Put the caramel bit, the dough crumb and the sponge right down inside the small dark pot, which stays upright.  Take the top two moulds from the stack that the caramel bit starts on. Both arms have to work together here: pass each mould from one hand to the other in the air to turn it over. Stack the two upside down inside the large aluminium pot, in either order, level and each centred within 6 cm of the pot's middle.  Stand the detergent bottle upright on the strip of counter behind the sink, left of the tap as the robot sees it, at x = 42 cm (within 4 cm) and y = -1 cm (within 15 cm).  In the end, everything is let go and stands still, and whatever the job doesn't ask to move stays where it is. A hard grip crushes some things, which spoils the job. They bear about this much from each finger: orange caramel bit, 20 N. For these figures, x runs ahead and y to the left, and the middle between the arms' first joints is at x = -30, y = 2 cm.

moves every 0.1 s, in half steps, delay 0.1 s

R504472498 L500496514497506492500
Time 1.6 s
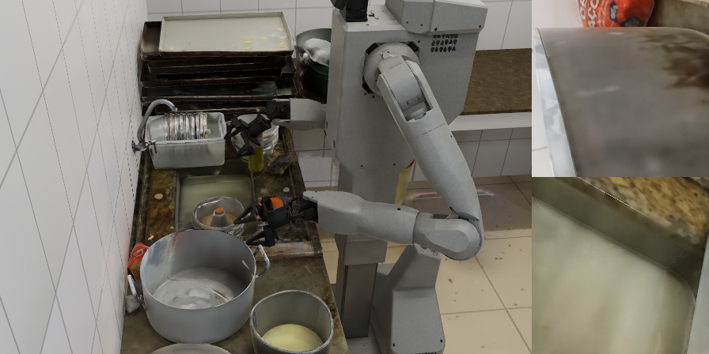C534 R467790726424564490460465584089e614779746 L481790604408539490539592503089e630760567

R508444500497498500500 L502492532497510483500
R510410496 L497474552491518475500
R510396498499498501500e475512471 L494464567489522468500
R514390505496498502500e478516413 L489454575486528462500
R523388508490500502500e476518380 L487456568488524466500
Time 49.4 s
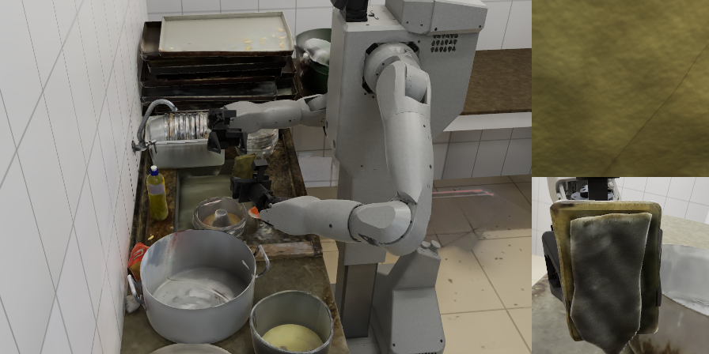C534 R474760669531503405406484469085e555776766 L482767646454505589588520544068e581724528

R472540506527506504500e471476536 L523506447477510498500
R458556512538508506500 L524506426467512496500
R463532512526510505500 L514500447476510499500
R463552504536508506500 L521500426463514498500
R451578508553512509500 L530508399448520494500
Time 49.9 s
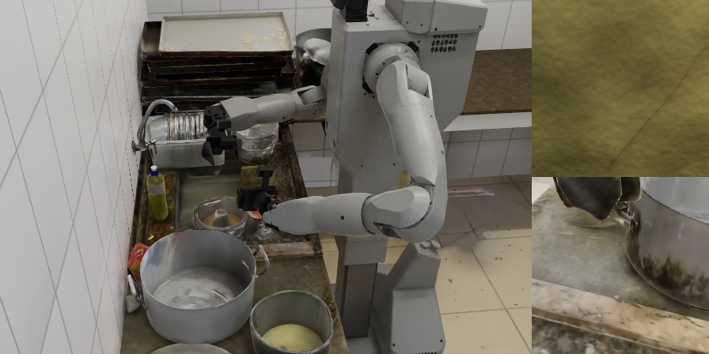C534 R468772670526530408405489469085e547771772 L487769631463527589592525531068e587709522

R444592510564512511500 L533506376439522494500
R437578514560512513500 L524502365439520497500
R448570517560512513500 L527506373442520494500
R464566515561512511500 L531510378442520491500
R485558513560512513500 L530510379440520493500
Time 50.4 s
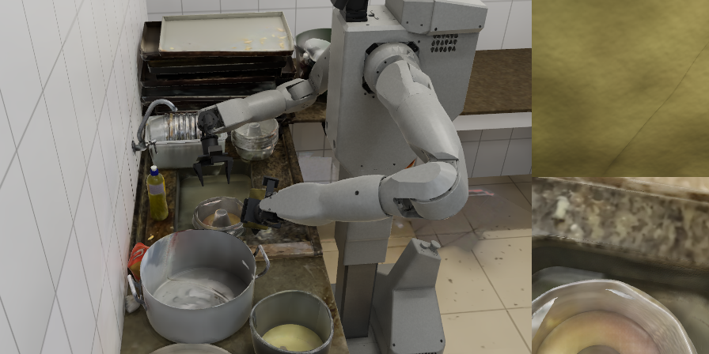C534 R458795673515576437403498475085e535765774 L495772601482571568596527498068e594692518

R497552514560512513500 L528506378442522494500
R503544514555510511500 L530506376443520493500
R499540513551508510500 L530510376443520493500
R489524509537508510500 L534514375453516494500
R485512505527506509500e473492479 L537516372463512495500
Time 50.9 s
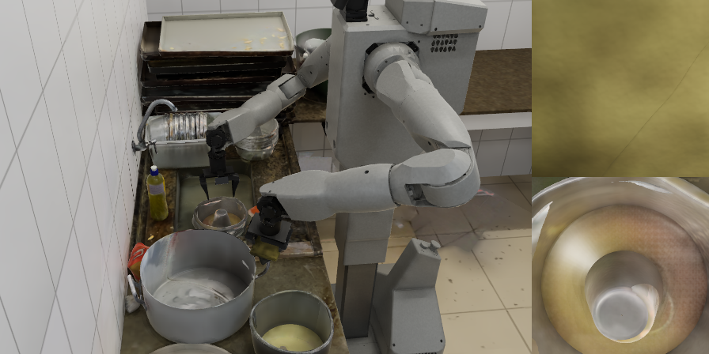C534 R462810677506598482402502482085e526760773 L502775569495596526594513469068e599684518

R486510503520504508500 L542520366472510495500e526442502
R493512499514502505500 L548526363477506495500e523440502
R496510499510502504500 L556540354480508492500e521442504
R493508502510502504500 L566550333479508491500e520448505
R492504500507502504500 L564578337480504492500e510478501
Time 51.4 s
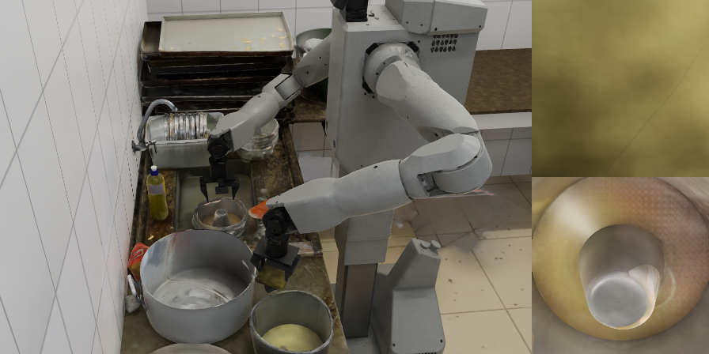C534 R461814678502600497401501485085e521758770 L507779542496600509592507461068e603676518

R490502499504502504500 L552598379484502493500
R493500499 L526620458494502494500
R494502500 L510638504
R494502500 L503622520
R493500499 L507598515
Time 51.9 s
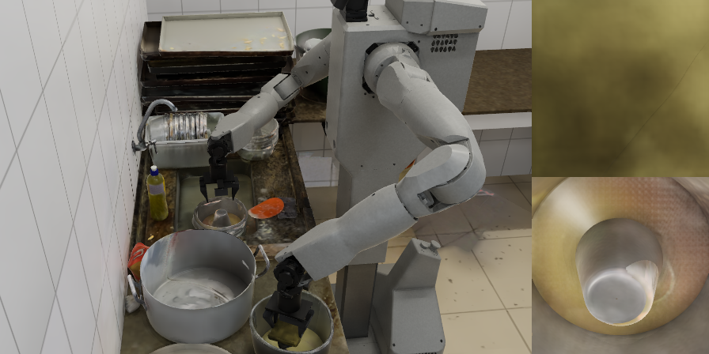C534 R461814678501600499401501486085e520757769 L514804520499600499592501460068e601682518

R496500499 L506566506
L503548500
L501536501
Re507508496 L503532503
Re507508496 L506526506
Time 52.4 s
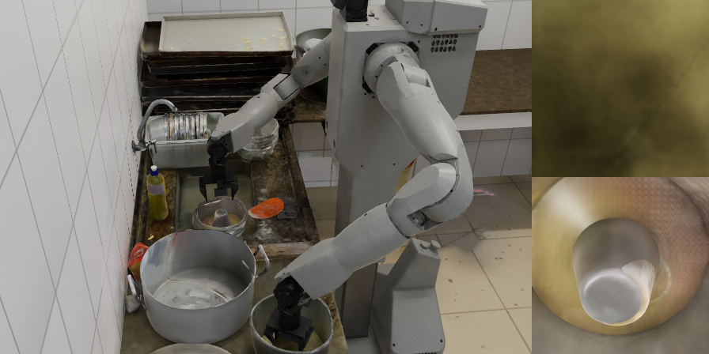C534 R460814678500600500401500486085e520757769 L515818520500600499592500460068e598693518

L506520508
R504504501 L507512504
R503502503 L506506500
L506504503
L506504503
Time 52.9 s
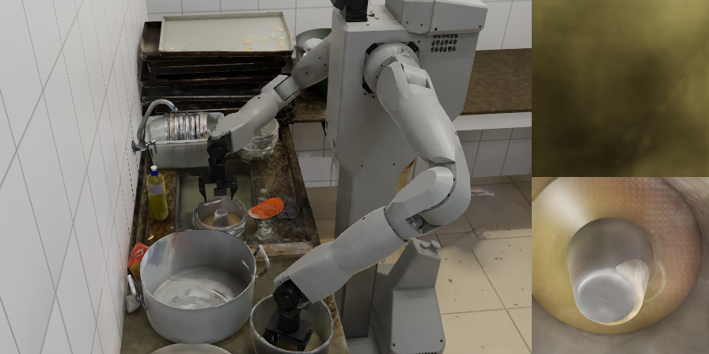C534 R460814678500600500401500486085e520758768 L514821520499600500592500460068e597695519

L506504503
L506504503
L504502504
L503502503
hold
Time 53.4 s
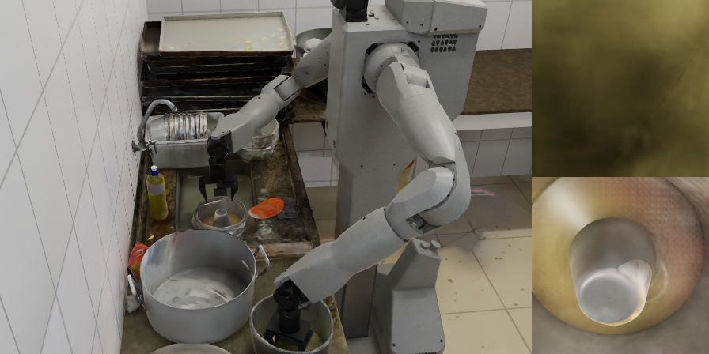C534 R460814678500600500401500486085e521759768 L515821520500600499591500460068e597695519

hold
R503530503 L501500501500500500515
R507558504 L501500501500500500515
R514580505 L500468500500502500510
R520582502 L501438499
R513564498 L501402493
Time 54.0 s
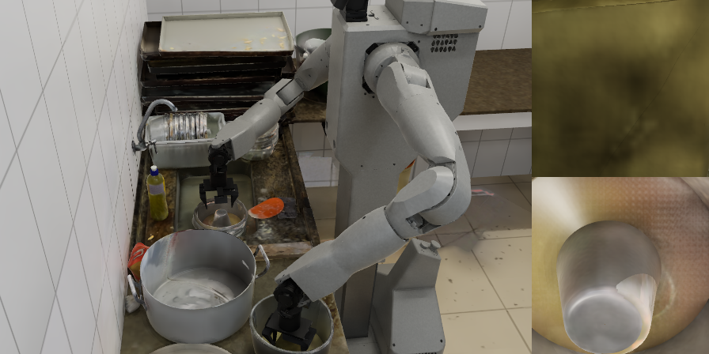C534 R460824679499600500401499486085e525762766 L516820523501600500591499459081e598693519

R507548496e528528471 L494378483
R500534494e526526473 L491370480
R503528491 L495374487
R511526494 L496382507504498501500
R504518496 L492386520510498501500
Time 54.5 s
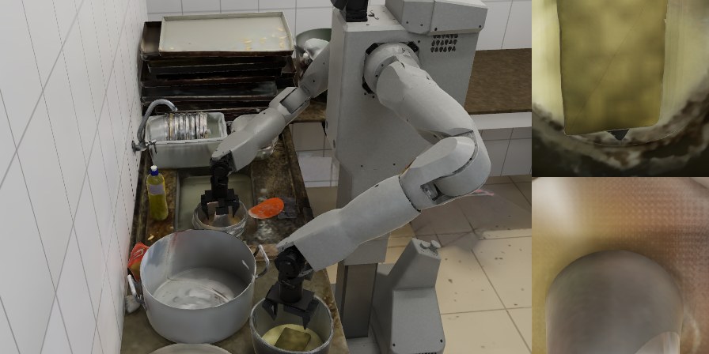C534 R461834679500600500401500486085e530767762 L516792522501600500591499459081e603676518

R501508499501500499460 L483410553521498501500
R500502497500500500460e514512486 L472432578531496502500
R501500496500500500460e517514485 L468460600538496503500e490502499
R507504493499500499460 L470476610542498502500e482516496
R510476493499498499460 L477490611542498499500
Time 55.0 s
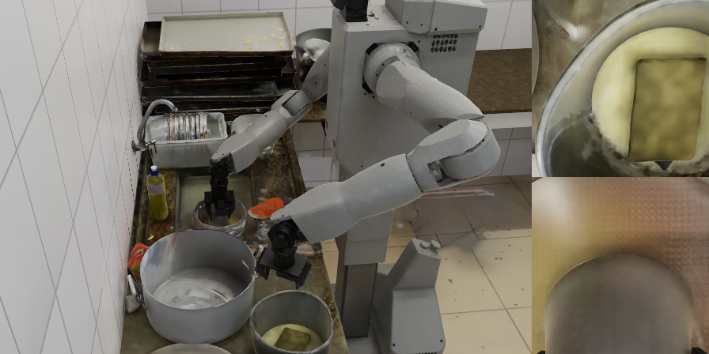C534 R461836680500600500401500487058e532769760 L510773539499597525593510464081e605669519

R504442496500500500460 L476490612542498499500
R500402497 L471486614542498499500
R494378497e469474523 L469480614542498502500
R489370495487498505490e481478529 L464478613542496502500
R488374492476498505490 L464476613542496502500
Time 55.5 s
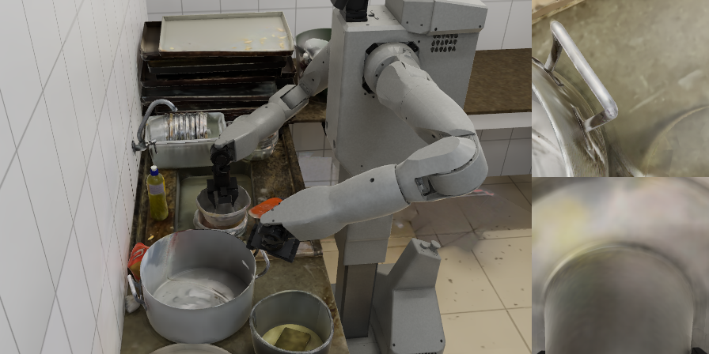C534 R463818678502600499401502486058e530766764 L504770567499581559594521473081e600679518

R501400490460496501490 L464478613544496503500
R505422483448496500490 L466478614544498503500
R519440480443496498490 L467478612542498502500
R535450475442492494490 L466476614544496500500
R531444474439494497490e572532503 L466478614544496500500
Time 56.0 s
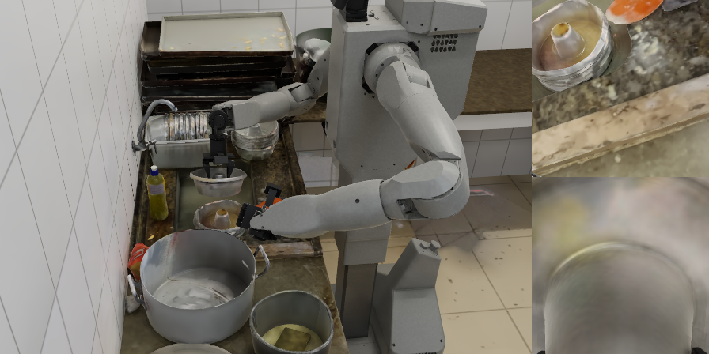C534 R462793674501591458402494484058e537768769 L496765595496553585595529486081e594694519

R519436471438496499490e565530490 L469480614542496502500
R518432473441494499490 L473486615542496502500
R515432473439496500490 L479492615541496500500e472606535
R521432470438494499490 L485500608537498499500e477604539
R521432470436494497490 L488506602534496499500e480600541
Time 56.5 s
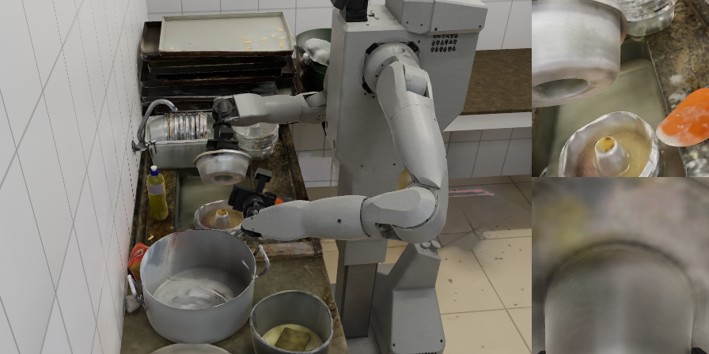C534 R466775667505555417402485484058e552775765 L489761622492522597594533500081e586714524

R516442474445496497490 L493506582525498499500
R514448477449496498490 L496504560518500498500
R510458484459498500490 L492502537513498501500
R505468489470500499490 L489498526510496501500
R506478494479498499490 L495500520507498501500
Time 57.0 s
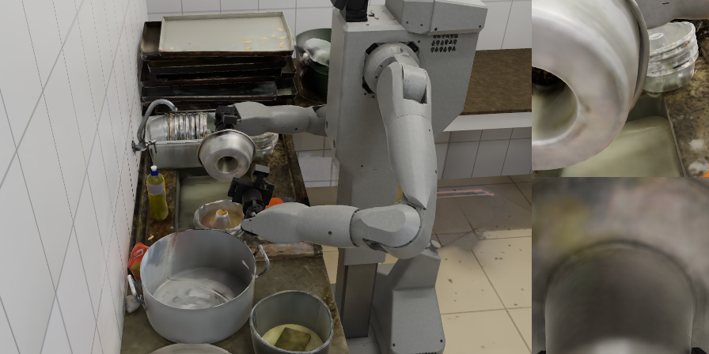C534 R470761662510514401403481488058e562781754 L488762638491504600595531507081e582729531

R503482497484498499490 L498500517
R500486500489500500490 L497500509
R500486500489502500490 L496498502
R500490500492500500490 L496498499
R500492500494500500490
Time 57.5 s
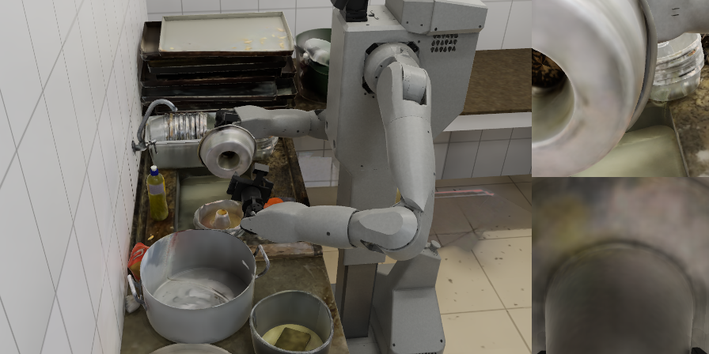C534 R471758661511503401403480489058e564782749 L487762641491501600594532508081e582732532

R499496501
R500496503
R500496503
R500496503
R499496501
hold
